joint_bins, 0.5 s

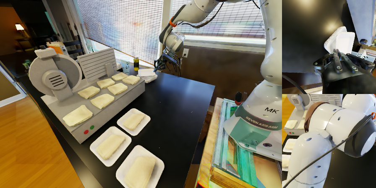R joints -32 38 1 -103 53 140 -22, 632 -280 80, 44 35 -83, 64 52 56, 7. Camera 198 494 473, 50 -63 -59, -80 -60 -4

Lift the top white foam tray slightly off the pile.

128 132 129 129 129 131 126 18
